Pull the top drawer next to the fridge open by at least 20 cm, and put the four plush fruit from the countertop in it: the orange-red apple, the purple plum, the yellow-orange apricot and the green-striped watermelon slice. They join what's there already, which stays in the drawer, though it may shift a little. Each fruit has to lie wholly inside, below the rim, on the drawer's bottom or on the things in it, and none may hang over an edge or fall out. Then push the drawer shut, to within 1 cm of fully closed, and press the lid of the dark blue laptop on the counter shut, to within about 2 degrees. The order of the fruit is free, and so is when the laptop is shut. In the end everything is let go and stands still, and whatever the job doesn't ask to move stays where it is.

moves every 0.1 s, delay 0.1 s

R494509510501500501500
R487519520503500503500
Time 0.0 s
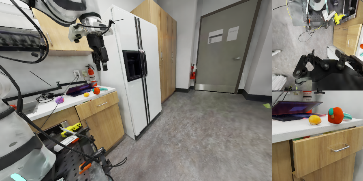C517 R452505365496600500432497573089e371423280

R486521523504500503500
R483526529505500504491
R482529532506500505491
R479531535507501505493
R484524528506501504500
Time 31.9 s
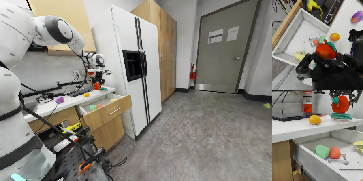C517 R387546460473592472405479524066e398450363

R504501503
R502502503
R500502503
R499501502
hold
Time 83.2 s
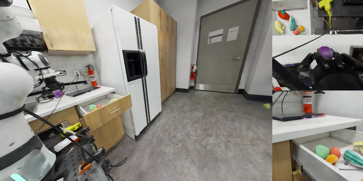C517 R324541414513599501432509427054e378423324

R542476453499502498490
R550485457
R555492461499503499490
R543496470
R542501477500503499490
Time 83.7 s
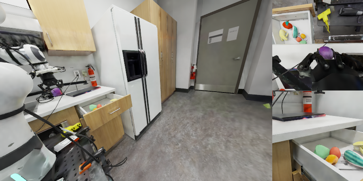C517 R336536403513599500430509429054e382419310

R542507483
R547511485501503500490
R537509488
R537512492501503501490
R537515495501503500490
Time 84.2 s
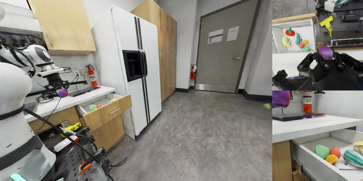C517 R350540400514599498427509432054e385418304

R541519497501503500490
R533515497
R533518500501502499490
R534521503501502499490
R538527506501503499490
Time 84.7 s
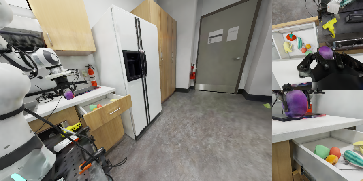C517 R363546400513599498423509437054e386418305

R531523504
R531526505500502498490
R530528507500502498490
R534532509500502498490
R527526507
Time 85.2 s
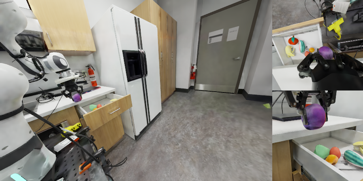C517 R373554403513599498420509440054e387419311

R527528507500502499490
R528530508500502499490
R532533510500502499490
R525527508
R525529509500502498490
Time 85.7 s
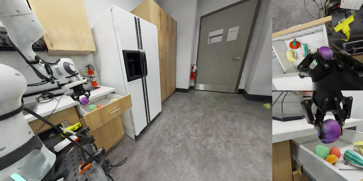C517 R383565406512599497418509444054e389421321

R525531512
R528535515500502498490
R523529512
R522532513
R522535514500502498490
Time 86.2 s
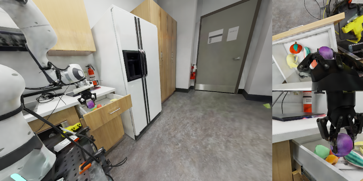C517 R393576409512599497416508446054e391426333

R523537514
R524542513
R523546513
R517537511
R513534510
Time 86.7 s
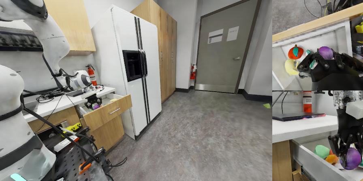C517 R400590412512599497416509447054e394432345

R510532509
R508528507
R506524506
R504516505
R503509504
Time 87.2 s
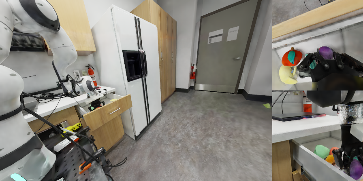C517 R402599413512599496416508447054e395438353

R503504504500500498528
R503501503501500498528
R503501502500500498528
R502501502500500498520
R502501501500500499511
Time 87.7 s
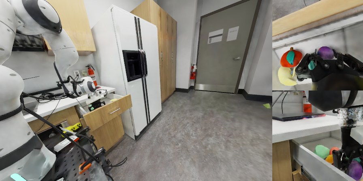C517 R403600414512599497416509447074e395440354

hold
hold
hold
hold
hold
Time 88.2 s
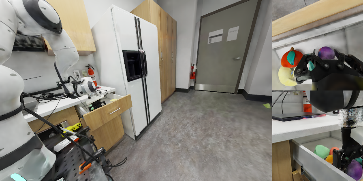C517 R403600414513599497416509447081e396439354

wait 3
R500482499502499502500
R501465498504498504500
R504445492509496508500
R507429483512494513500
R514426470515493516460
R521427461516492516460
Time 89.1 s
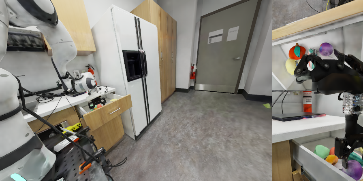C517 R403586416501600507416504445078e399432344

R530439452517491514460
R535449447518489513460e465468427
R528464455515491509460e465477445
R520475462512492506460e468484459
R510481472509493504461e474488469
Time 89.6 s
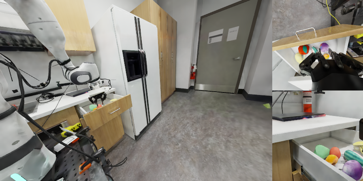C517 R412572406485597521419501441028e400423325

R503485481505494501471
R498490487502496500481
R495493489501497500491
R496495489
R497496489
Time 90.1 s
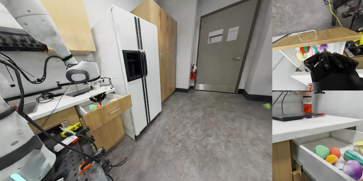C517 R413570404484595525421502439000e396421321

R499496491
R500496494
R500497497
hold
hold
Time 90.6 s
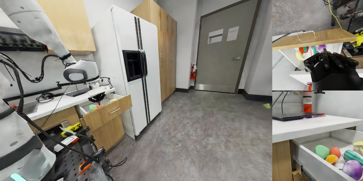C517 R413568401483595525422503437000e394420318

hold
R500501501
R500502501
R500501501
R500501502
R500501501
R500501501
R500501501
R500501502
R500501502
R500501502
R500501502
R510498491503499503500
R521495482505498506500
R521494482505498505500
R527499478507497506500
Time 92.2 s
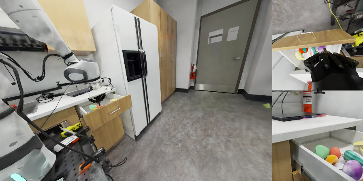C517 R416569398478594527423500437000e395420318

R526504475510495508500
R521506476510495508500
R518519479511495509500
R513532483512494511500
R507532489509494509500
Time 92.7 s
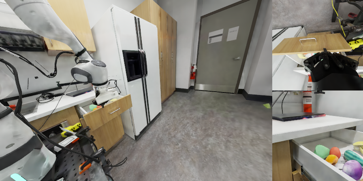C517 R424572390466586538426501433000e402422318

R504540497509495510500
R501544505510495510500
R499542509509495509500
R497545511507496508500
R495547513506497506500
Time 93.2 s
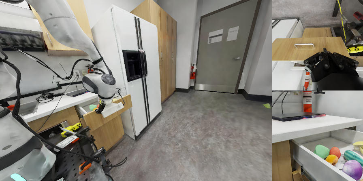C517 R424584389455578544430500428000e418428325

R490539517504499504500
R486530520502499502500
R483520523
R480512526e535522494
R472506531e534523493
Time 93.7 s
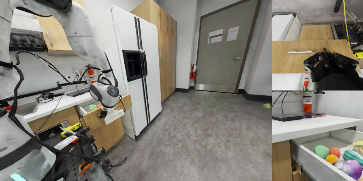C517 R419595394451574545431499427000e434438330

R464503537
R466503535
R464503537e546543494
R463503538e559559487
R466503536
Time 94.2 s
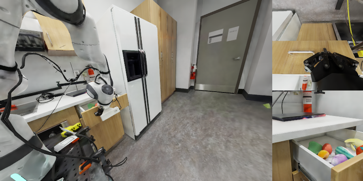C517 R408595404453576544432500426000e445447329

R464503538502501503500
R462504540502501503500e553585497
R465504539502500502500e543581501
R462504541502501503500
R460503543502501503500
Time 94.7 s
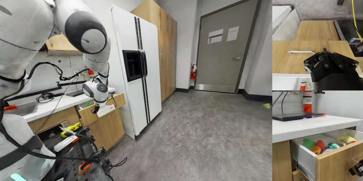C517 R397595415452576545432500427000e459466327

R464504540e507550525
R462504541e496536534
R460503541
R463502537
R462502538
